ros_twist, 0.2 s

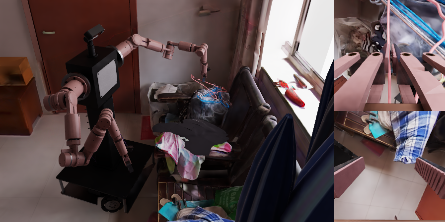R 388 -448 483, 30 -2 -95, 62 -76 21, 81. L 499 722 428, -1 23 -97, 51 -84 -20, 5. Camera 939 -1419 1594, -28 78 -56, 94 34 0

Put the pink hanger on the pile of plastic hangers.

right_twist: {linear: {x: 0.000, y: 0.000, z: 0.000}, angular: {x: 0.00, y: 0.00, z: 0.00}}
right_gripper: {position: 0.081}
left_twist: {linear: {x: 0.001, y: -0.002, z: -0.022}, angular: {x: 0.00, y: 0.00, z: 0.00}}
left_gripper: {position: 0.000}
